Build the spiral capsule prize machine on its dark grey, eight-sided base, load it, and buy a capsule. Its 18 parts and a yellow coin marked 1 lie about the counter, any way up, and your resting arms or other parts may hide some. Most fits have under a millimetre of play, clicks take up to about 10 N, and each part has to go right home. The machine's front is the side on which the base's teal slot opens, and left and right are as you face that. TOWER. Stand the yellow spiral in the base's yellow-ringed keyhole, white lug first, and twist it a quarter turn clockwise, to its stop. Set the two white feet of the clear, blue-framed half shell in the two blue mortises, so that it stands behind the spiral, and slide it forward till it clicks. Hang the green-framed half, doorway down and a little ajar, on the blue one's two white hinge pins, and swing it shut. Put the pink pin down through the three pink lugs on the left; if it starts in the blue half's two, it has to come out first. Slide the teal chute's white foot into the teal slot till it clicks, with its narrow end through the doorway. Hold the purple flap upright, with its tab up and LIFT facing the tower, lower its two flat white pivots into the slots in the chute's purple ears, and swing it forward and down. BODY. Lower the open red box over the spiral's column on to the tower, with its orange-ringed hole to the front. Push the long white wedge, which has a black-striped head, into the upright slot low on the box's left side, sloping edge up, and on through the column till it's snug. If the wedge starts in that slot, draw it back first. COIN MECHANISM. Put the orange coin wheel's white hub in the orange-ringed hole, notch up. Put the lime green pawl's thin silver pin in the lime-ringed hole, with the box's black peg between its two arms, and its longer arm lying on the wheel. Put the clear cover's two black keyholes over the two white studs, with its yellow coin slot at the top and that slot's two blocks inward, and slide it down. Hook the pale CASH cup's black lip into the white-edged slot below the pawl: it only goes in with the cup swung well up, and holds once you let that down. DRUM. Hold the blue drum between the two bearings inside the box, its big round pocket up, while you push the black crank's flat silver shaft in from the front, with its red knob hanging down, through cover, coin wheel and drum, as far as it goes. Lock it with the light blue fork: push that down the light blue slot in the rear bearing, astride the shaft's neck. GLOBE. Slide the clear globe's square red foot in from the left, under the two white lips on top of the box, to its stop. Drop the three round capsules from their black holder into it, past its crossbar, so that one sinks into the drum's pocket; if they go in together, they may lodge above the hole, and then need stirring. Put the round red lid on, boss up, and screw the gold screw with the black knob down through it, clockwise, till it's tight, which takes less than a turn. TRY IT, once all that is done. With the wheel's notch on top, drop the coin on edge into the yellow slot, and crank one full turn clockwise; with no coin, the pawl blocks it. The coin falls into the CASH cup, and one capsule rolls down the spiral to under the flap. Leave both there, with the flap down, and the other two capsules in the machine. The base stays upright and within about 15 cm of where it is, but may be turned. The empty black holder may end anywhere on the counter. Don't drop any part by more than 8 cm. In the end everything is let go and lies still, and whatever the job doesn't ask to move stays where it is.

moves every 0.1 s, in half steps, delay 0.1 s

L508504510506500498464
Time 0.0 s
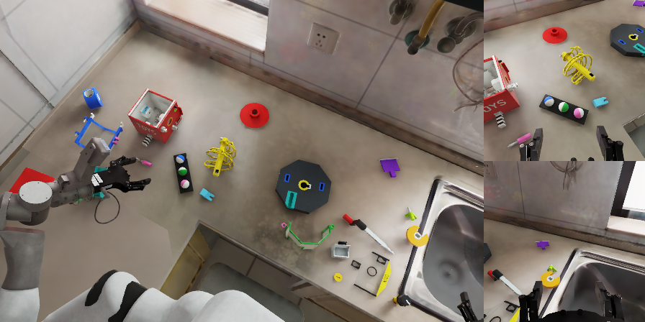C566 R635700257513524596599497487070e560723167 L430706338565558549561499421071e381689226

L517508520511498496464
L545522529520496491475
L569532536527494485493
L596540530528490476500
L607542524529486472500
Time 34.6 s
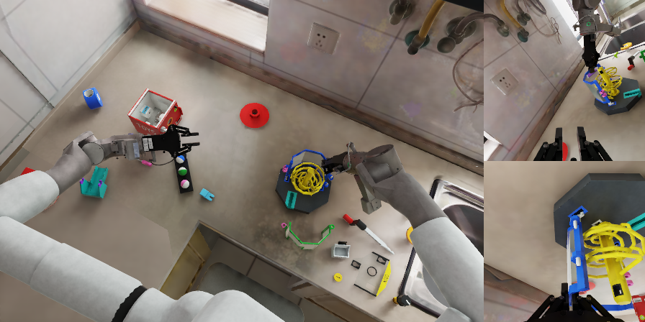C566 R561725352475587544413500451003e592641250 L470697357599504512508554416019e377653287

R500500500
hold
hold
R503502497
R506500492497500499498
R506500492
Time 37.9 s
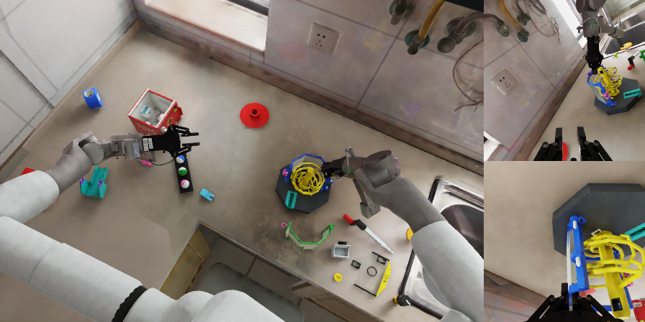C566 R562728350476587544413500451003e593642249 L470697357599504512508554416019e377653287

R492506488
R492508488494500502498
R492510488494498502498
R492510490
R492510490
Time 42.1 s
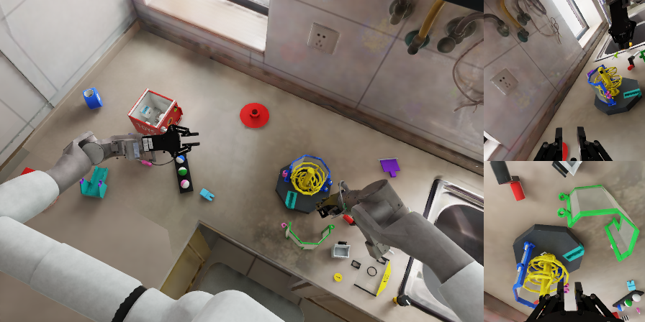C566 R552717314480594529418500443013e601629231 L470697357599504512508554416019e377653287

R439512404491486492500
R449528428491488492500
R460542454494490494500e475482525
R475540481497494497500e475486527
R489530493
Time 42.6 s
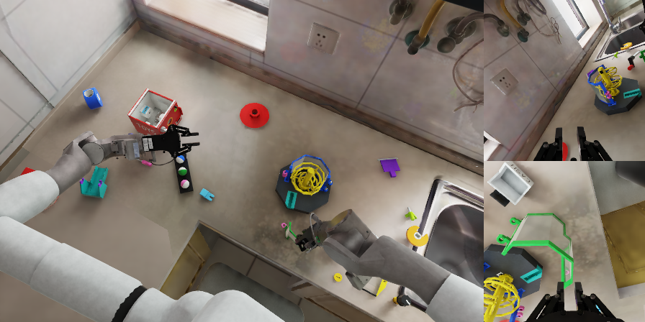C566 R538725295483597519424499435013e599625231 L470697357599504512508554416019e377653287

R497512505
R499504503
R499498504
R499498504
R499498504
R499498504
R499498504
hold
R496514508501498497500
R494532513
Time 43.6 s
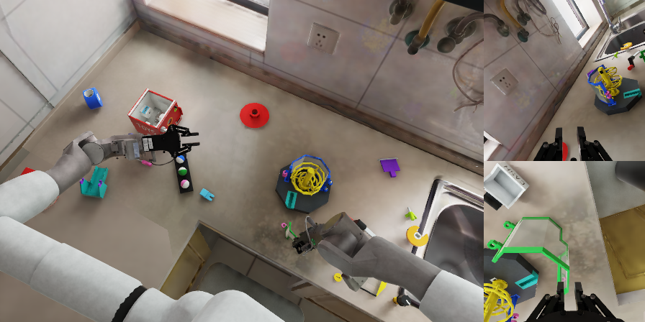C566 R538727295484597519424500435013e597625233 L470697357599504512508554416019e377653287

R492538507
R493536504
R496532506
R496532506
R499520503
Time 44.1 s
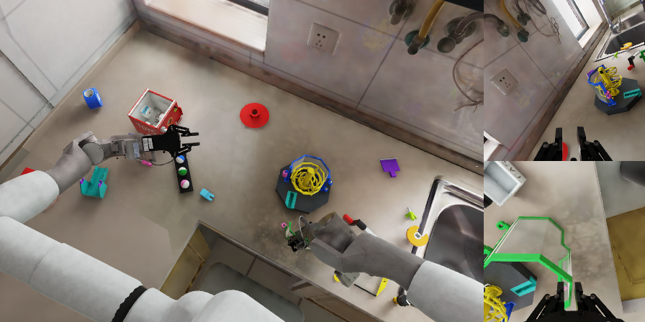C566 R536735298484597520425501434013e595628238 L470697357599504512508554416019e377653287

R499508498e507514502
R500500500500498500487e508510498
R498500501501498502487
R500500500501500502495
hold
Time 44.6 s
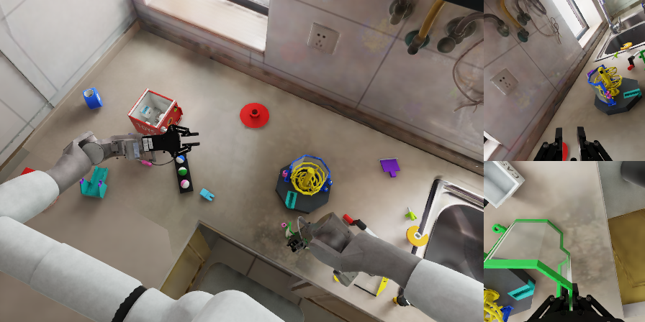C566 R536737298484597520425501434003e596631239 L470697357599504512508554416019e377653287

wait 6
R498494501
R500488500
R501470502
R502456506
R501442510
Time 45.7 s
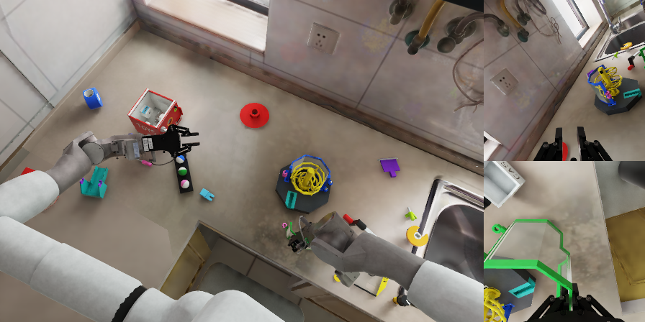C566 R536734297484597519425500434003e596629238 L470697357599504512508554416019e377653287

R501434510
R503438554
R505448597504498499498
R506466622e445492558
R501482620e438498567
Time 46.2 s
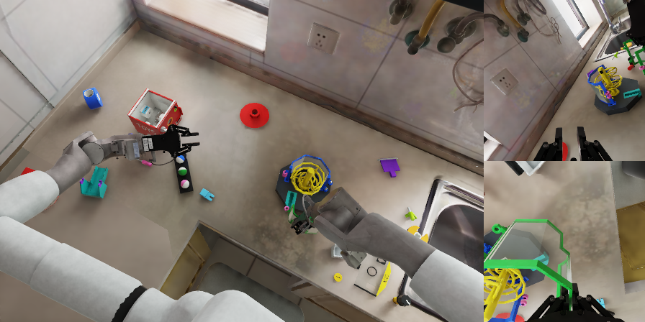C566 R537720309483597519426500433003e592625240 L470697357599504512508554416019e377653287

R506502603
R505516587500500500498
R502526550
R502526525
R500516506
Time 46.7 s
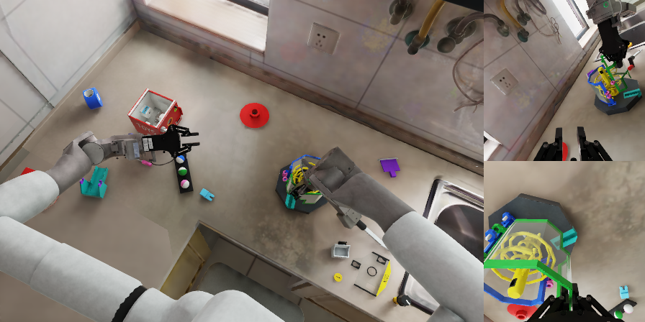C566 R537722329483597519427500432003e582628252 L470697357599504512508554416019e377653287

R502504506e490496503
R501500504e492492501
R501496504
R501496504
R501496504
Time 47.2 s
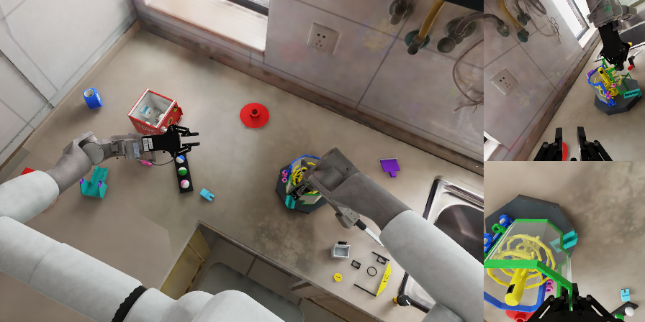C566 R537724329483597519426500432003e581628253 L470697357599504512508554416019e377653287

R501498504
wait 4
R501506502
R501512502499502498498
R501518502
R501520502497502499498
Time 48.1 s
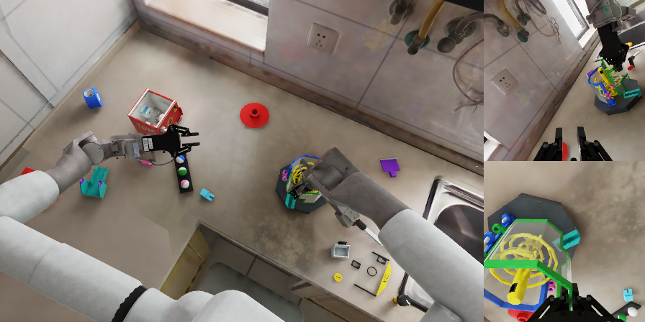C566 R537725330484597519426501433003e580629253 L470697357599504512508554416019e377653287

R502514499
R502506499
hold
hold
R501504497
R501504497
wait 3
R499502498498500501498
hold
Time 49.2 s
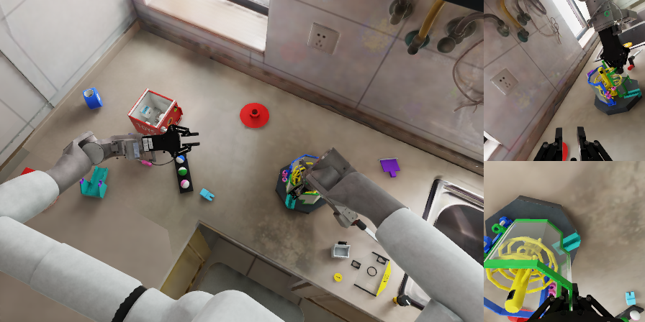C566 R537727330484597518425500433003e580630254 L470697357599504512508554416019e377653287

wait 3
R499502498
R499506498
R500508500
R500508500
R498508501
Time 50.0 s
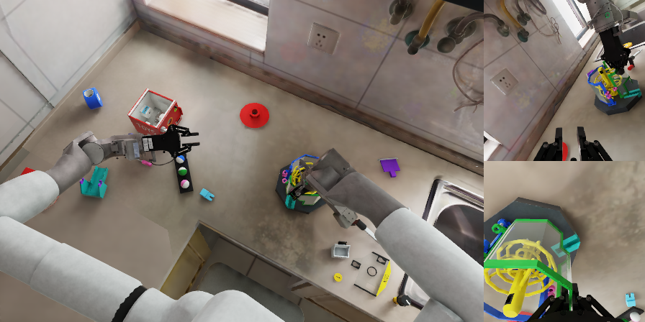C566 R537728330484597518425500433003e580630254 L470697357599504512508554416019e377653287

R498508501
R500508500
R500510500
R500510500
R499510498
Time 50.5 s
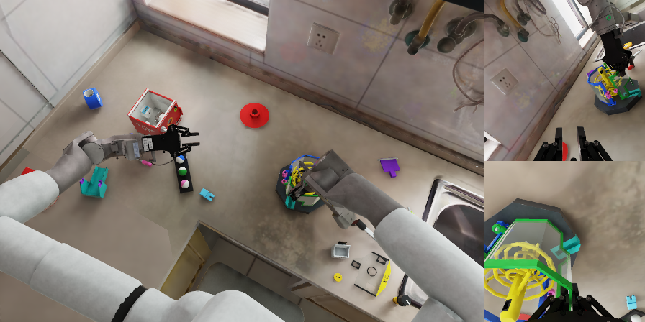C566 R537730330484597518425500433003e580631255 L470697357599504512508554416019e377653287

R500506500
hold
hold
hold
R499500504501504502498
R496500508501508502498
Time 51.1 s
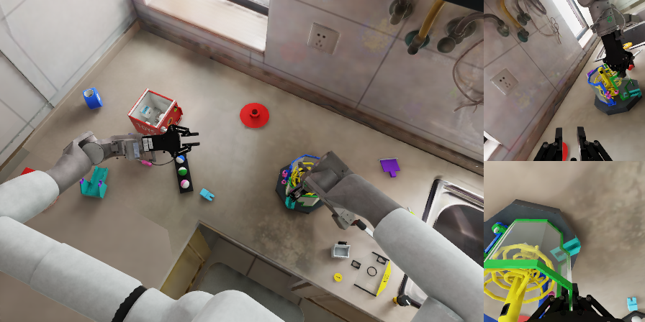C566 R537731330484597518425500434003e580632255 L470697357599504512508554416019e377653287

R497500509500510500498
R498500507500506500498
R498500507500506500498
R497500509500508500498
R497500511500510500498
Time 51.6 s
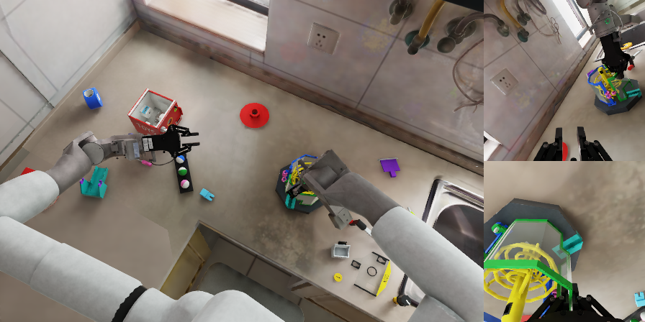C566 R537731332485597519421500439003e580633256 L470697357599504512508554416019e377653287

R499500509500508500498
R499500509500508500498
R497500509500508500498
R498500507500506500498
R498500507500506500498
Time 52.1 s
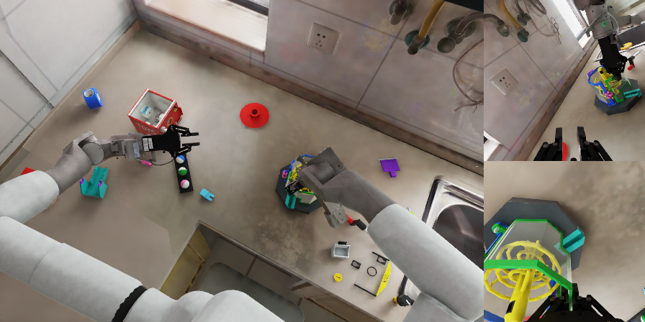C566 R537731334487597520416500445003e579634257 L470697357599504512508554416019e377653287

R499500509500508500498
R499500509500508500498
R499498509500508500498
R499500504
hold
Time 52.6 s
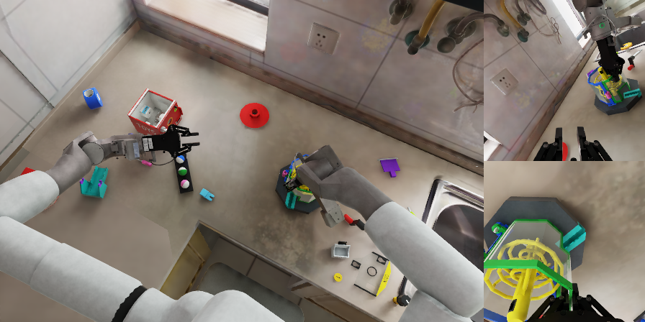C566 R536731336488597521413500451003e578635258 L470697357599504512508554416019e377653287

hold
hold
R498498501500500500514
R498498501500500500512
R498500501501500502509
hold
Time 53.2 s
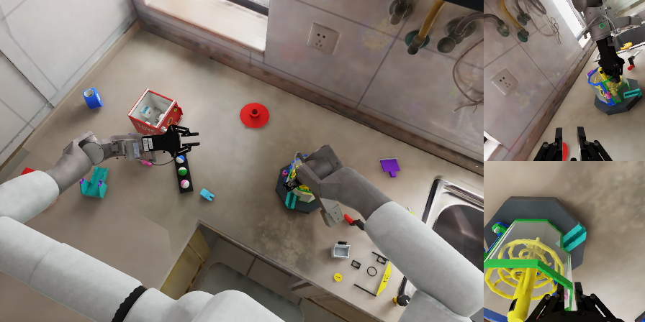C566 R536731336488597521413500451014e578635258 L470697357599504512508554416019e377652286

hold
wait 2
R501494497 L496498501500500506500
R503488497 L492494502498500513500
R506470494 L474494504497500528500
R508458491499500498500 L458498505497500541500
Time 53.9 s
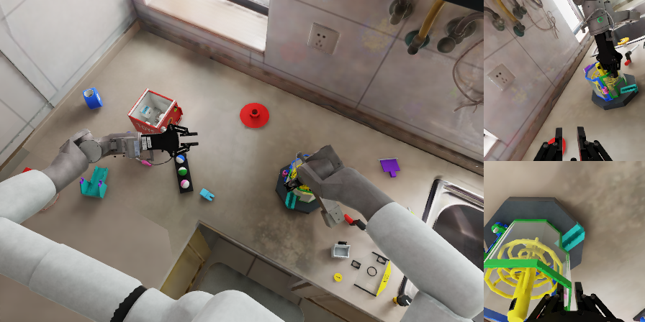C566 R537729335487597521413499451014e579633257 L467698357598516511502552415019e377648284

R502444487496504508500e502464480 L440504511496500552500
R496436482493508517500 L432512512495500554500
R500442475487518532500 L425518516497500556500
R494452470481524546500 L423528515495500556500
R500464468481528550500 L423534515495500556500
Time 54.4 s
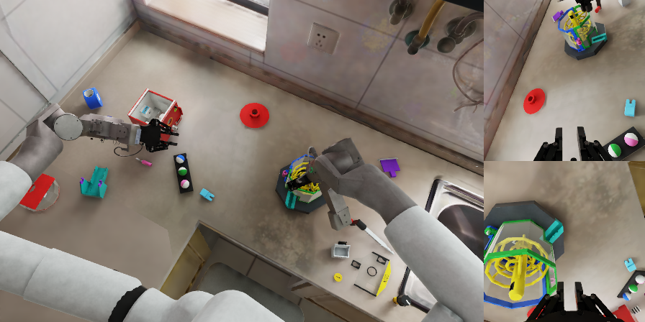C566 R534715329468594513411475461014e584629251 L450703359579561509478542412019e378637280

R504476467479530551500e546508466 L422540513495500556500e502500506
R509484463476530550500e543510465 L422550513493500557500e501510515
R519488467477530545500 L430552517494500552500
R523490467478532547500 L433566514494500552500
R524496465476534548500 L434580509492500553500
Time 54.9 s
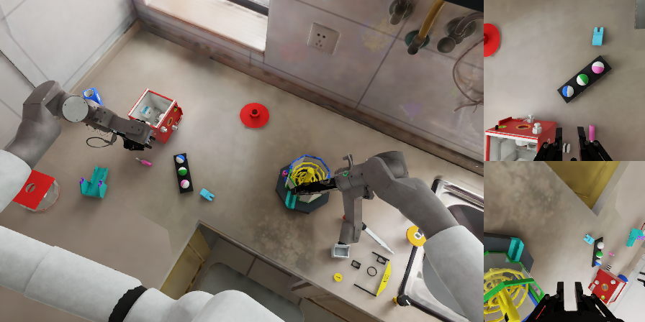C566 R535710321435575510424436489014e594633243 L430716362543590506462523410019e379637282

R531498465473534547500 L443592506493502549500
R533498466473534545500 L451598505493502544500
R541500470474534544500 L470592499494500532500
R546500468474534544500e547552438 L484582497494500521500e522514541
R553502468472536543500e547554430 L492558496496500514500e523494532
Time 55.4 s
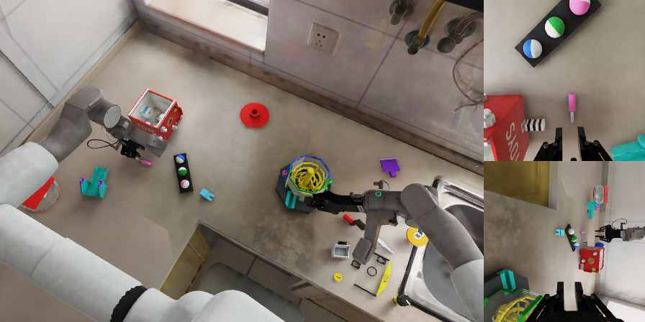C566 R542707314413546520459412524014e605641231 L417737365506600501457504410019e382643292

R555498469473538545500 L492538496497500511500
R561500467472538543500 L497518499
R570504462471538541500 L500506500
R575502461473538538500e523536410
R579500459473538538500e520538401
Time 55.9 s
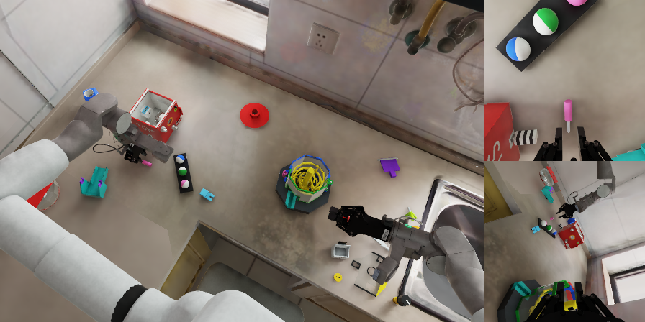C566 R557706306412519543507415552014e613649214 L417744364500600500457500410019e385643296

R584496456473540540500
R585500451473540538500
R592498447474542536500e493530376 Le506490504
R598496445474544536500 Le506490504
R602490439475544538500 L497502497
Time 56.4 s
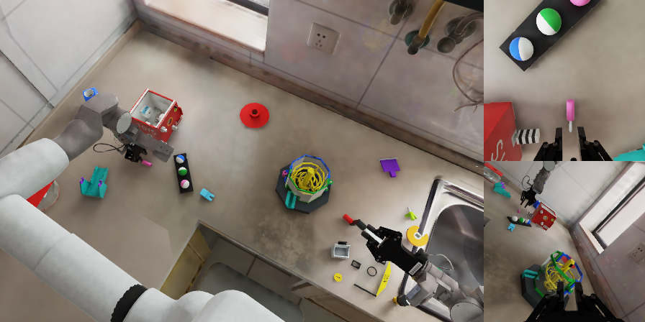C566 R579706295428505570554440559014e613657187 L417744365500600501457500410019e385642296

R603488435476544535500 L499502496
R603484430477546533500
R603476430479546532500
R588474442483540526500e432508415
R570482450483534520500e452476444
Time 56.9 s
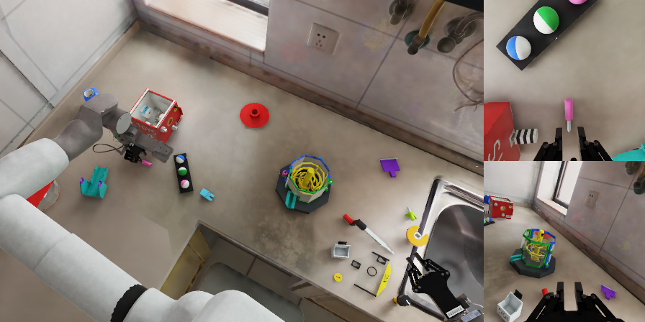C566 R607702278462506592589476538014e597671152 L416744364500600500457500410019e385641296

R535504465482520514500
R517502480490514509500
R503498495497506503500
hold
hold
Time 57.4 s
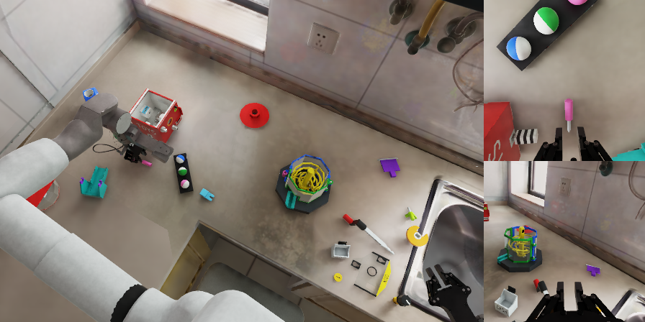C566 R611702273472512595594486530014e591669145 L416744364500600500457500410019e386642297

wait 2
L500518500497502499500
L500536500
L497544497
L496542495
L497538497
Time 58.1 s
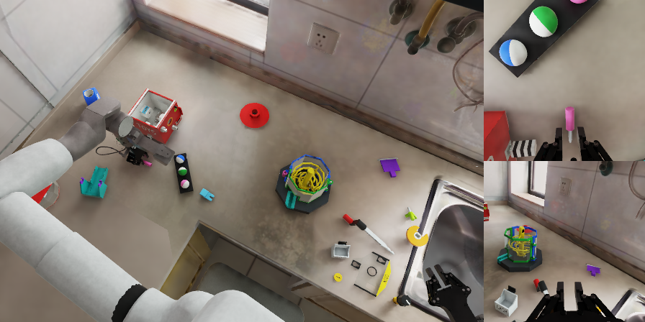C566 R611702273472512595594486530014e590669145 L417751364501600499456500410019e386644299

L497536499
L497522499
L497508499e496512499
L498500501499500498481e494510496
L498500501499500498481
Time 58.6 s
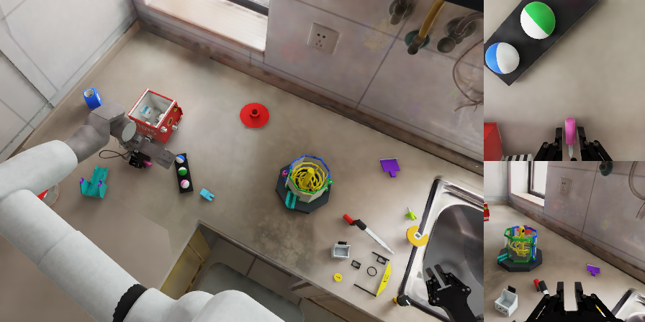C566 R611702273472512595594486530014e590669145 L417755364501600499455499411012e387646300

L498500501500500500489
L498500501500498500489
L500500500500500500489
hold
hold
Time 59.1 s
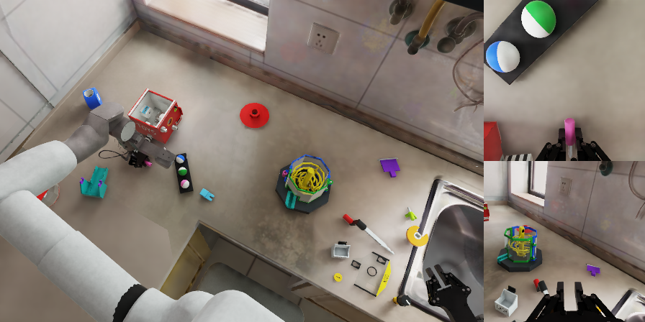C566 R611702273472512595594486530014e590669145 L417755364501600499456500410012e386646300

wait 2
L500494500
L500488500
L500472500
L500460500
L503440503500496494490
L505428503499494490490
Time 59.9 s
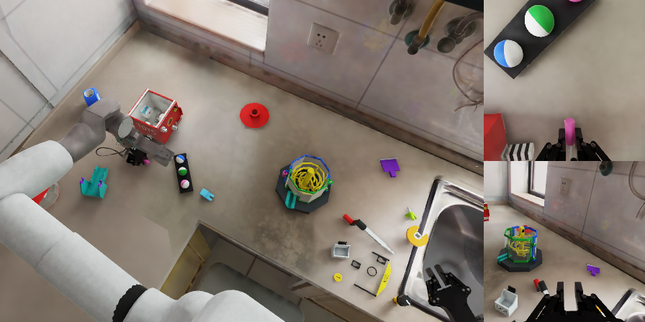C566 R611702273472512595594486530014e590669145 L416749363501600498456499410012e385645297

L543420496496484470490
L578420489495476453490
L601436488494476449490e489490478
L611452487492480450490e497494490
L611466487489486455490
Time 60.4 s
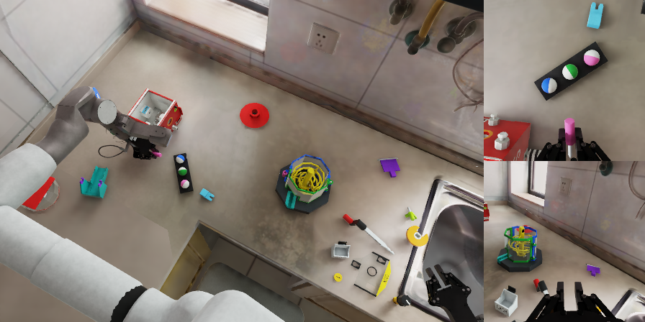C566 R611702273472512595594486530014e590669145 L434732361535594495472506404011e381645291

L615472485490488457490
L623472485490490457490e493548504
L623472485491494459490
L623476485491496459490
L627474484491496459490e511662501
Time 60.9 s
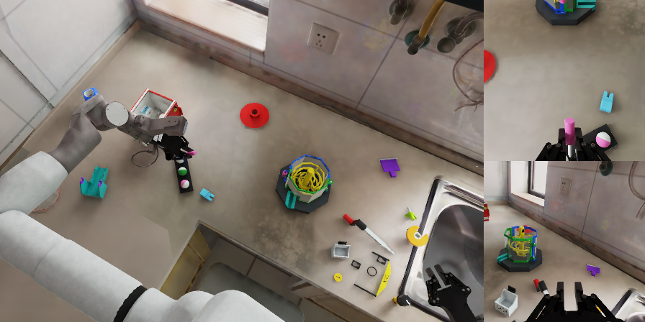C566 R611702273472512595594486530014e590669145 L463725357567574492483505402011e380659292

L637464487491498454490
L631464489493500458490
L628472485491502461490
L627474484491504461490
L625478482489506461490
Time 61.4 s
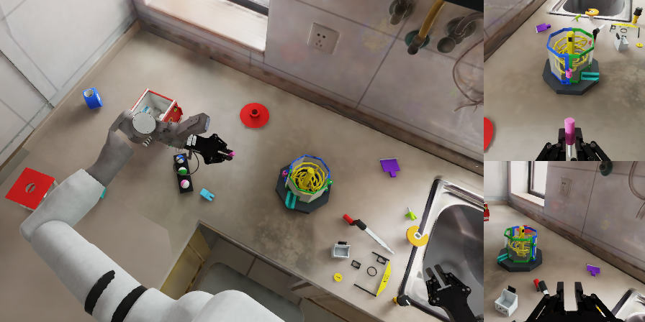C566 R611702273472512595594486530014e590669145 L495719353588545488485502401011e388690294

L625480482490508463490
L624486480489508461490
L625490478489510461490
L603510479491512465490
L582522480493512471490
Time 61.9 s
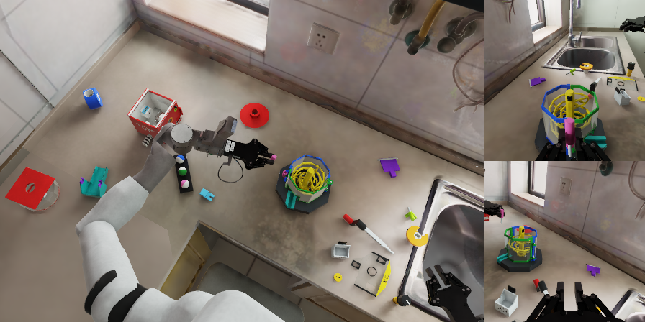C566 R611702273472512595594486530014e590669145 L527715347597509477476501403011e409710298

L547532489494506483490
L523528493495504491490
L506516500e504496507
L502506499e496492508
hold
